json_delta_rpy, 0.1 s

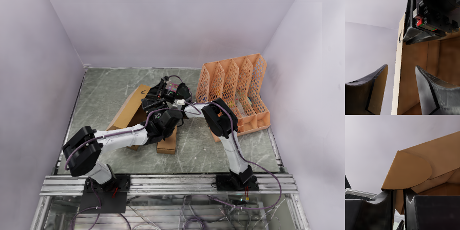R 387 146 208, 25 95 19, 3 19 -98, 12. L 308 126 228, 94 29 -16, -7 -32 -95, 49. Camera -186 43 943, 52 -4 -85, -1 -100 4

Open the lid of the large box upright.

{"right": {"position": {"x": -0.2, "y": -0.8, "z": 2.3}, "rotation": {"roll": 0.1, "pitch": -0.3, "yaw": 0.0}, "grip": 0.13}}
